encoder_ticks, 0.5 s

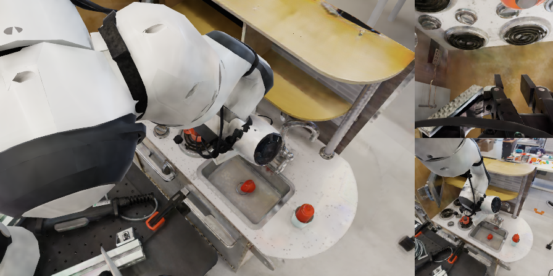R joints -35 45 25 -115 60 134 -147, 575 57 173, 18 80 -58, -98 20 -2, 28. Camera 242 -355 897, 33 38 -87, 76 -65 0
1645,2565,2330,736,2734,3578,371,28

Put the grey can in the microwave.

1639,2697,2277,867,2623,3484,360,48
